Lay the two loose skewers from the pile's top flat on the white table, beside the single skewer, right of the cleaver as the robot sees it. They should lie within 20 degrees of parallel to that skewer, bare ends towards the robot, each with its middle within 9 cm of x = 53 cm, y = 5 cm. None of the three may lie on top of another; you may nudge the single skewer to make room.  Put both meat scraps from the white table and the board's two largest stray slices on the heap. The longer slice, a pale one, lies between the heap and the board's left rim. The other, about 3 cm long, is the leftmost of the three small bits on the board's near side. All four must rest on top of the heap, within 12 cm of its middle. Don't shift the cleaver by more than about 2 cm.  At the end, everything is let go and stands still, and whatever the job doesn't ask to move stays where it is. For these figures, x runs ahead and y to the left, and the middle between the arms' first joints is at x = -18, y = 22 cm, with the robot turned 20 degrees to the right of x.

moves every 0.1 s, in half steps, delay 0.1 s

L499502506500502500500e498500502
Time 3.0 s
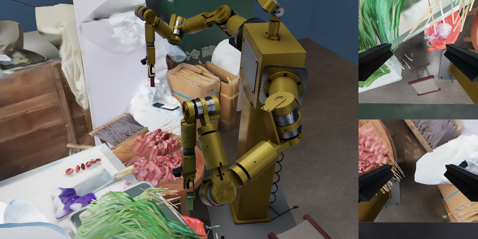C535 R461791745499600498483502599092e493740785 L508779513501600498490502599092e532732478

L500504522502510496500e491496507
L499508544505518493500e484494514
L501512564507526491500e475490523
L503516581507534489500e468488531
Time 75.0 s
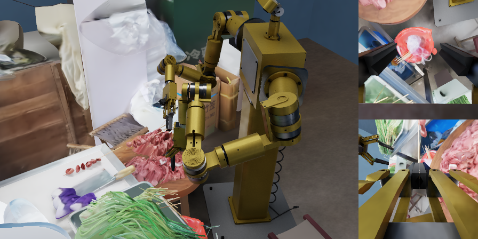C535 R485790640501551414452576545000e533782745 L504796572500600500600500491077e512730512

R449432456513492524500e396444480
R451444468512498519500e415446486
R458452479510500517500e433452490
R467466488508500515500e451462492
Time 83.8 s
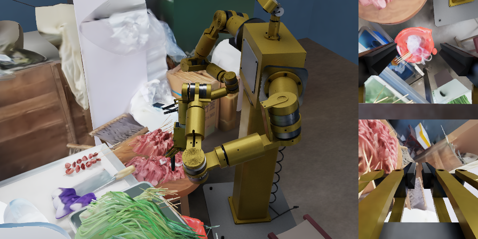C535 R485818717407532482463422550011e530774782 L504796572500600500600500491077e512730512

R600550562508480483500e528474576
R562528539505488489500e515482544
R524510517503496494500e504492519
R504502504
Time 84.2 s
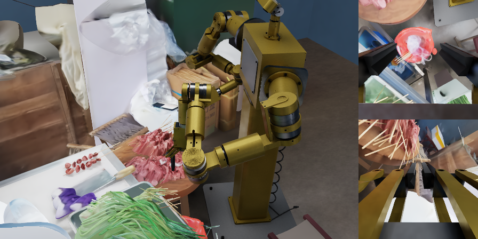C535 R499824725413541474452424543011e535771794 L504796572500600500600500491077e512730512

hold
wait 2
R488512497502498500500e490496501
R461538490502498496500e470488499
R437552489503500492500e454480497
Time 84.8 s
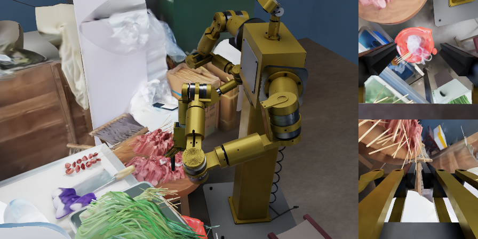C535 R497829724414544473449425542011e533770795 L504796572500600500600500491077e512730512

R440536495e460482497
R466510500e480490500
R490500501
hold
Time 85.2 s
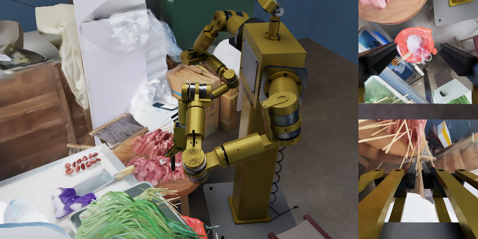C535 R489834723415545474448425541011e527767794 L504796572500600500600500491077e512730512

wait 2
R486508496e492496497
R461520488e481492494
R455518487e479492494
R474504495e488494497
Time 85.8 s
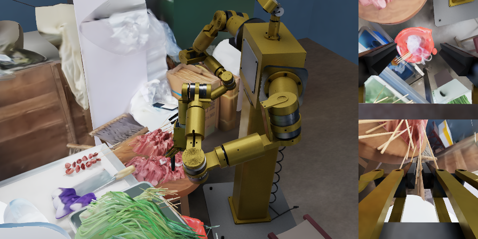C535 R484837721415546474447425541011e526767793 L504796572500600500600500491077e512730512

R492498499
hold
hold
hold
R500500500500500498489
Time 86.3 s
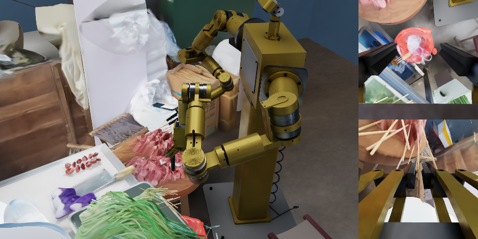C535 R483837721415545474448425541011e524766793 L504796572500600500600500491077e512730512

R500500500500500498489
hold
hold
hold
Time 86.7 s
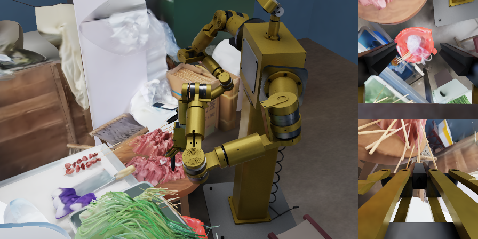C535 R483837721415546474447426541000e524766793 L504796572500600500600500491077e512730512

hold
R504492496498498500500
R509484491498494502500
R515482496498494502500
R520484500498494500500
R522486504500494500500e490492501
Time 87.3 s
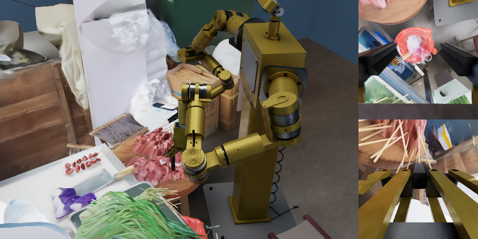C535 R485833720416544469446426541000e524765794 L504796572500600500600500491077e512730512

R523486511500494500500e490494499
R514490504
R512490503
R516484504
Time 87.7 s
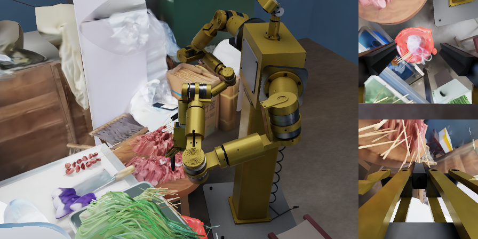C535 R489830721416544467446426539000e523764795 L504796572500600500600500491077e512730512

R514480500
R510476497e487502486
R506480499e484502482
R503492492
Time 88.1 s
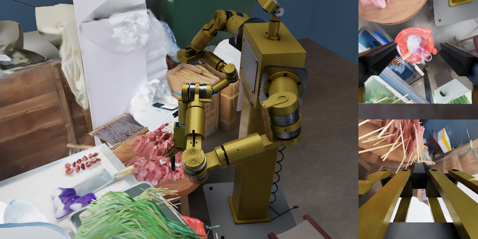C535 R491826722416544468446426539000e522764794 L504796572500600500600500491077e512730512

hold
hold
hold
hold
R492490497497506506500e510516485
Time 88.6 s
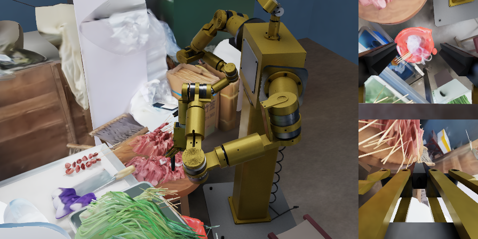C535 R491826722417544467445426539000e522766791 L504796572500600500600500491077e512730512

R483470494492522517500e532546451
R489458495487532525500e551566425
R505470494488526517500e546552435
R511490495493512505500e524524468
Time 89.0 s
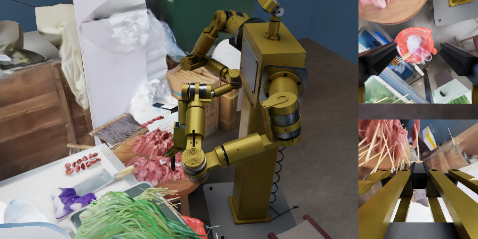C535 R488819722406530481465422552000e527772784 L504796572500600500600500491077e512730512

R505500494
hold
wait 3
R491500491502500502500e497502492
R465498468503502506500e491506473
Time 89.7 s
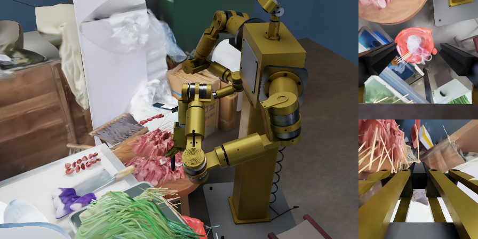C535 R488818721406529482466422553000e528775779 L504796572500600500600500491077e512730512

R431494436505506513500e482508446
R398486410506510517500e473508418
R370474391506514515500e465502397
R349462378505518513500e459490379
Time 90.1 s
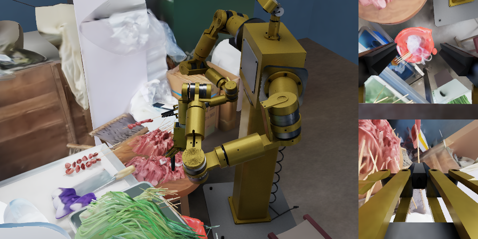C535 R468817704403521490477416549000e524775764 L504796572500600500600500491077e512730512

R341452373501522506500e457478362
R343444374500524496500e458462354
R360442369495520487500e460444353
R384440366488516481500e468430357
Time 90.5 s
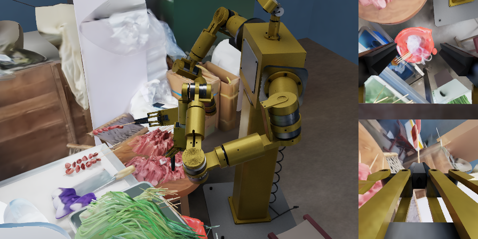C535 R436809678403524506483416551000e516769737 L504796572500600500600500491077e512730512

R413442363483512474500e477422367
R443448365481506472500e485416380
R474456370481500472500e495420399
R495460385483498476500e501428418
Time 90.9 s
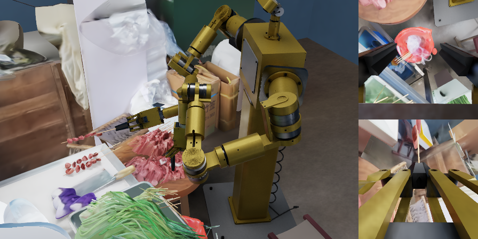C535 R422801651411545507468427561000e512754713 L504796572500600500600500491077e512730512

R506470410486496482500e505444440
R506480444491496489500e504466466
R502490480e502486486
R500496496
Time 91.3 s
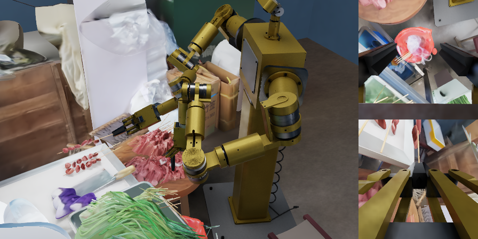C535 R423797638415553502461435565000e513746704 L504796572500600500600500491077e512730512

hold
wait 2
R500514500502500502500e509502493
R500542500506500505500e519506488
R504548500506498503500e522506486
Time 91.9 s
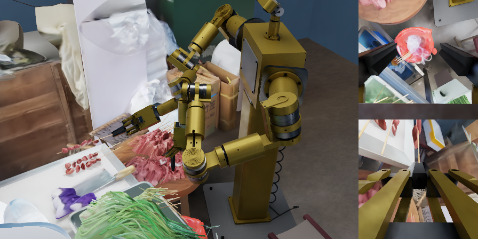C535 R422800638414552503462433564000e514746703 L504796572500600500600500491077e512730512

R506528499e511504493
R502508500
hold
hold
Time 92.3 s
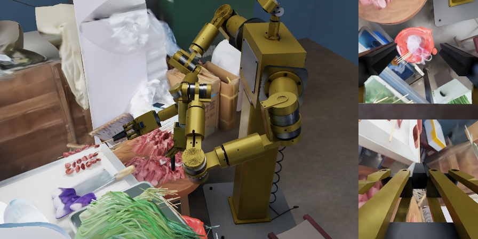C535 R423804638414552503461432563000e515747702 L504796572500600500600500491077e512730512

hold
R500500500500500500540
R500500500500502500540
R500500500500500500532
R502498498500500500512
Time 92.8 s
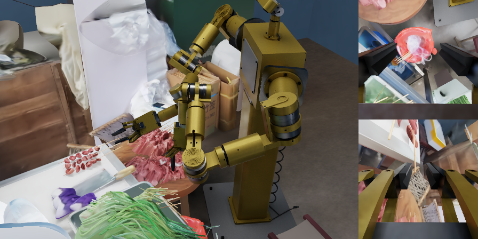C535 R424803637414551503461433563039e516747701 L504796572500600500600500491077e512730512

hold
hold
hold
R510494501
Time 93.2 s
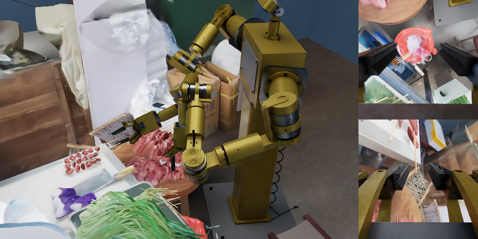C535 R424804638414552503461432563039e516747701 L504796572500600500600500491077e512730512

R520488500
R516488498
R516488498
R520484498
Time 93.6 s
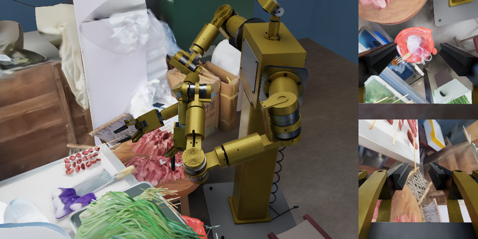C535 R427801638414551503462432563039e516747702 L504796572500600500600500491077e512730512

R522482499
R516486498
R506494497
hold
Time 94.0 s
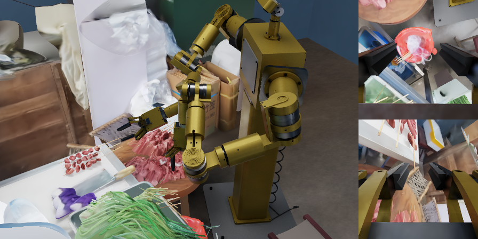C535 R430798638414551503462433563039e516747702 L504796572500600500600500491077e512730512

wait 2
R498458500e488486499
R498380500e470458495
R498364498e469452492
R494426497e485472494
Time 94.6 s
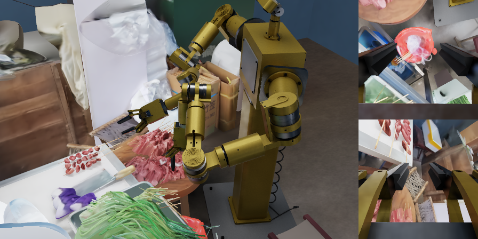C535 R431780637414551503462432563039e513743701 L504796572500600500600500491077e512730512

R496480498
hold
hold
hold
R499510492487500492475
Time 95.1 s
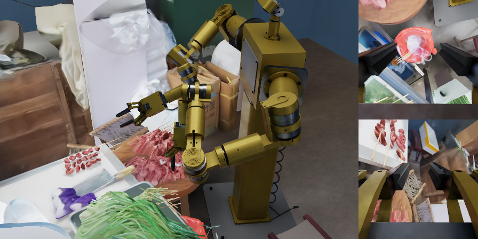C535 R431778637414551503462432563039e511741701 L504796572500600500600500491077e512730512

R500520484476502483475
R495522487472504481484
R497524488472504483500
R497526490472504483500
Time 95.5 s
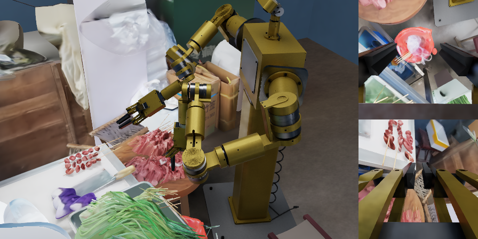C535 R431782633421561493455451575013e509743705 L504796572500600500600500491077e512730512

R497524490474502483500e478512532
R496514498485502490500e481502524
R494512497487502490500
R495514489481502488500
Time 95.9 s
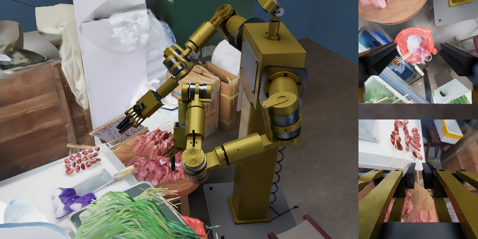C535 R431786631428567484452469582013e506745710 L504796572500600500600500491077e512730512

R495514493483502490500
R498516496485502490500
R498516496483502488500
R498514496485502490500
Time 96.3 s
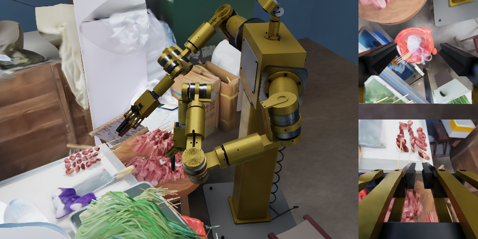C535 R431789628434571475450484585013e505748714 L504796572500600500600500491077e512730512

R496512498489502493500
R498512496489502493500
R498510498489502493500
R500510498491500493500e492504517
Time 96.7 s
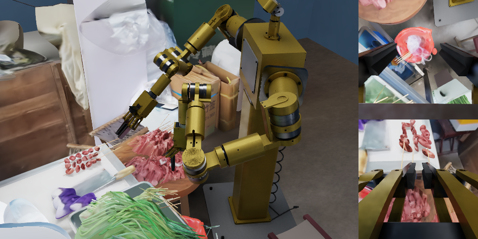C535 R431792627438572469451495587013e504750717 L504796572500600500600500491077e512730512

R498510498493502493500
R496508500493502495500
R498506498493500495500
R498506500494500495500
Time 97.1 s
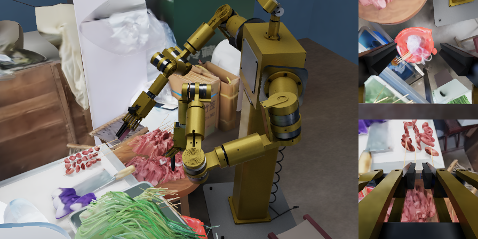C535 R431793626441572465451502587013e504751719 L504796572500600500600500491077e512730512

R498504500496502498500
R500506500496502498500
R500506498494500497500
R500506498494500497500
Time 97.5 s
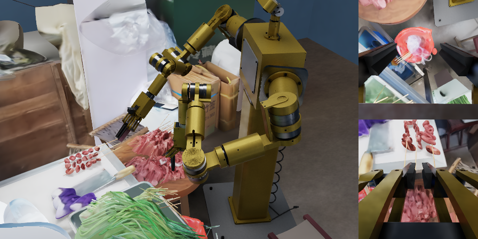C535 R431794625442572462451506587013e504752720 L504796572500600500600500491077e512730512

R500506500496500496500
R498504500496502496500
R498504498494502497500
R500504498494500497500
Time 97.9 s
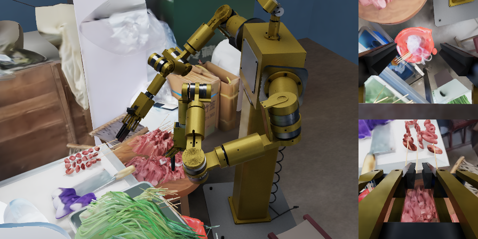C535 R431795625443572460452511587013e504753722 L504796572500600500600500491077e512730512

R500508500496500496500
R498506500496500496500
R500504498494500497500
R500504500
